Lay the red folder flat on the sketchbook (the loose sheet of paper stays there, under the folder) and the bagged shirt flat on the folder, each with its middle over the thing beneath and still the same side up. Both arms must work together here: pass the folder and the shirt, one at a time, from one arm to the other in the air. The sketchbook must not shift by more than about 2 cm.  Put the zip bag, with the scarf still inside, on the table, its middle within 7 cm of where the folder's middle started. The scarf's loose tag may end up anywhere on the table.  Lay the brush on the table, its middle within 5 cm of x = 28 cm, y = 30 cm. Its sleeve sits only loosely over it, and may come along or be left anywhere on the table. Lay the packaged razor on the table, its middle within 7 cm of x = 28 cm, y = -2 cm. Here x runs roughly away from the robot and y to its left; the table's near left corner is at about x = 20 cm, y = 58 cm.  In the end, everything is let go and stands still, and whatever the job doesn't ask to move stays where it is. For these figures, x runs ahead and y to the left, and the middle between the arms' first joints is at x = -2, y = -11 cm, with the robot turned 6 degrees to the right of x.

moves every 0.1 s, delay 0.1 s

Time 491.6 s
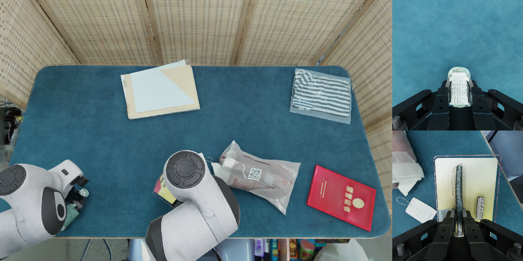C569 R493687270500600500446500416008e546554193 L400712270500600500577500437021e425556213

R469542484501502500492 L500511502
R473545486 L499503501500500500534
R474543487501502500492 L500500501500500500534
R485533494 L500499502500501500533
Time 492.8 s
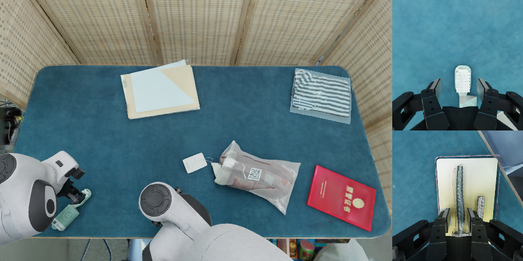C569 R478714260500600500443500418031e534564213 L400700274500600500577500436055e426553202

L499481504
L500493501
L500497500
hold
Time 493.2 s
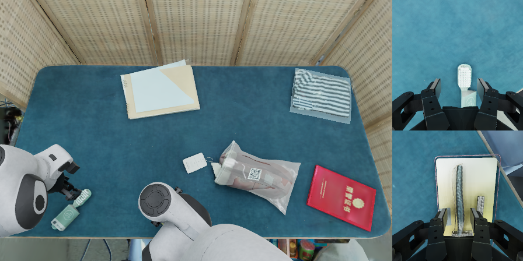C569 R478714261500600500443500418036e534564213 L400694276500600500577500436055e426552195

hold
R499489500
R499477500
R507460501
R515453501
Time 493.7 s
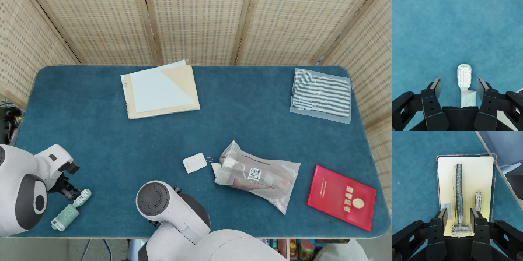C569 R478708261500600500443500418036e536561208 L400694276500600500577500436055e426552195

R529454503
R536458504
R547469507499504500500
R552477508500508500500
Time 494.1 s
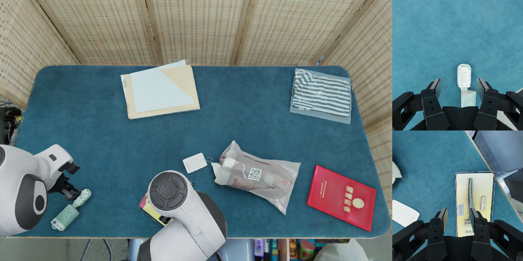C569 R490690263500600500441500419036e545554192 L400694275500600500577500436055e426552195

R560490510500513500508
R565496511500516500508
R569500512500517500511
R567500512500517500500
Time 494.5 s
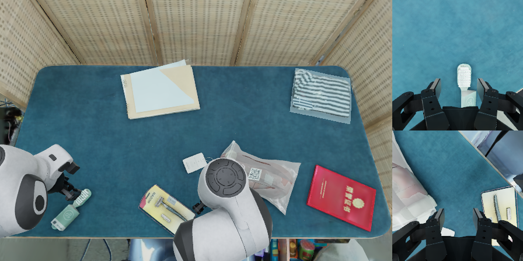C569 R516685268499600500425499433045e552552182 L400694275500600500577500436055e426552195

R566501512500517499508
R567501512500517499505
R568500513500518499508
R568501513500517500505
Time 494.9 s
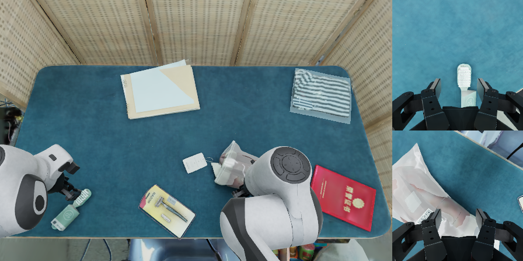C569 R544685274499600500410499456054e556552182 L400694275500600500577500436055e426552195

R567501514500517499508
R567502514500517499505
R567501513500517499509
R567501513500517500505
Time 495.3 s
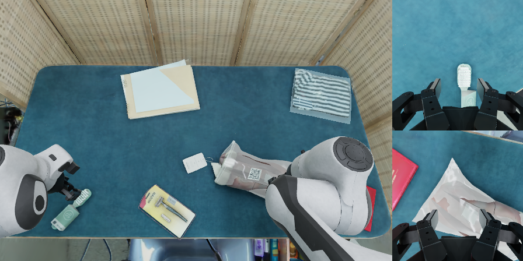C569 R573686279500600500402500482064e560552187 L400694275500600500577500436055e426552195

R567501514500518500509
R567501514499518500505
R566501514499517500510
R566500514499517500506
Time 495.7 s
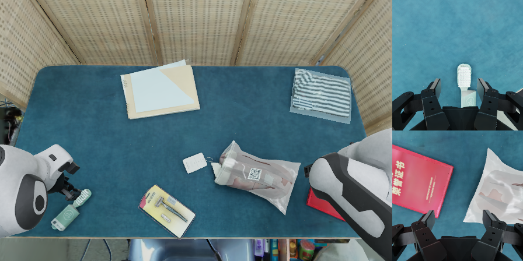C569 R602686285500600500400500510073e566554196 L400694275500600500577500436055e426552195

R564502514500518500509
R561505513500518500505
R550514511499512500505
R540521509499507500500
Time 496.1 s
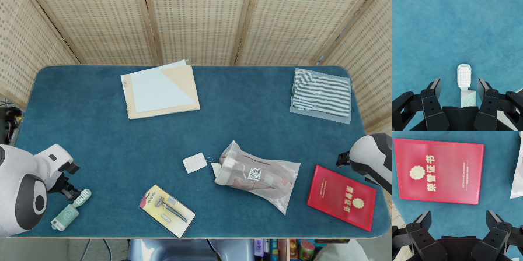C569 R629688290500600500406500535083e573560208 L400694275500600500577500436055e426552195

R527530508500503501500
R521535506
R513530503
R509521504
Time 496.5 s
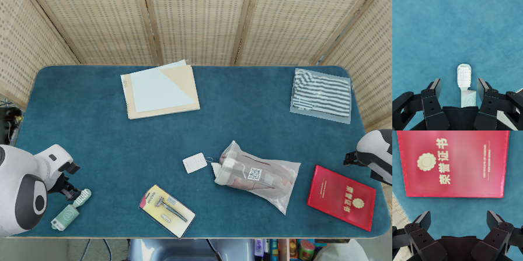C569 R640700292500600499408500539085e580567219 L400694275500600500577500436055e426552195

R503507503
hold
hold
hold
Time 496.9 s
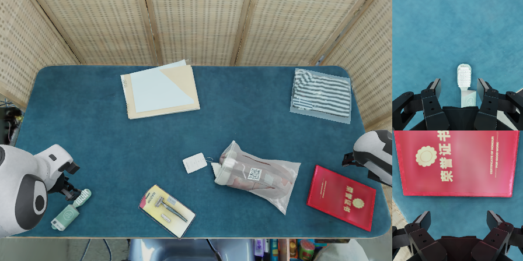C569 R642704293500600500408500539085e582570222 L400694275500600500577500436055e426552195

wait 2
R499508500 L505495506499496496500
R498516501 L510490512497492492500
R499527503500501499500 L517482522496489486500
R500531505 L520479526495486484500
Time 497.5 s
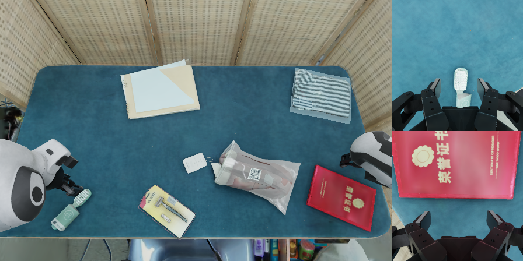C569 R641708293499600500408500539085e582572224 L403691278507600498582493444055e426552195

R500526504 L520480527495485483500
R501520502 L520480526495486483500
R501511500 L519480526495486483500
R501508500 L519479527495485483500
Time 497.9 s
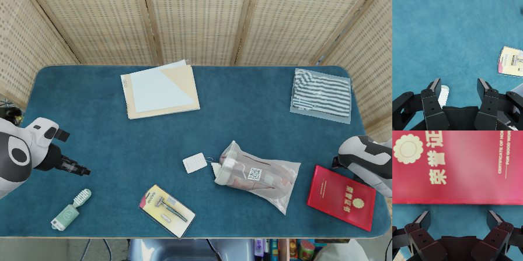C569 R641718294500600500408500540085e584577229 L412681289532595495588468464055e426553201

R497504496 L520480526495485484500
R495502490 L522482525496485484500
R491501482500497500500 L524484521496485484500
R487499479500494500500 L525486519496485483500
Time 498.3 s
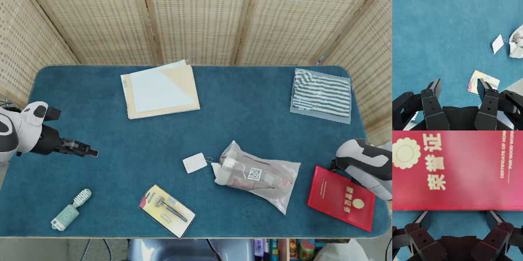C569 R639720291500600500408500539085e585576228 L421673298554584498583446487055e426554207

R486500477500493500500 L526489516496485483495
R487500478501494500500 L527491515497485483495
R488500477500494500500 L530493511502486483500
R488500477500493500500 L532495508506486484500
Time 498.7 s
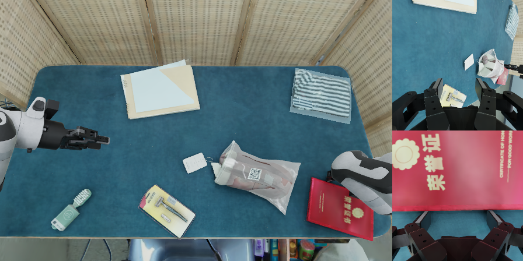C569 R634720282500600500405500530085e583572224 L432668305573568509567427507050e426554210

R488500478500493499500 L535498503508486484500
R489500477500494499500 L537500502508486484500
R490500475500494500500 L538503500508485483500
R490500476500493500500 L539505498508485484500
